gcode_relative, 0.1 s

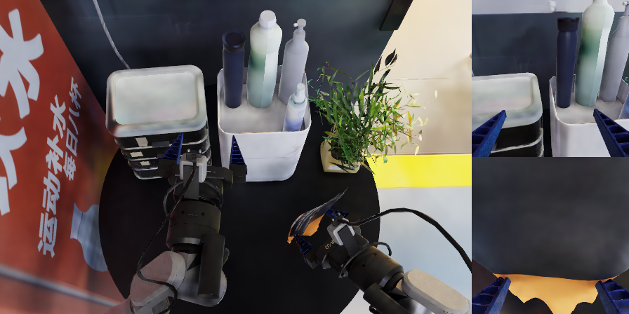R 378 -161 138, 68 60 -43, 66 -75 -1, 89. L 495 70 347, 99 -7 -10, -7 -100 1, 103. Camera 154 7 1059, 39 1 -92, 1 -100 0

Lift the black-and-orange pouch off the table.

T1 G91 G1 X-9.0 Y5.4 Z-1.1 A-0.3 B0.0 C6.9 S48.4
T2 G91 G1 X0.0 Y0.0 Z0.0 A0.0 B0.0 C0.0 S103.1
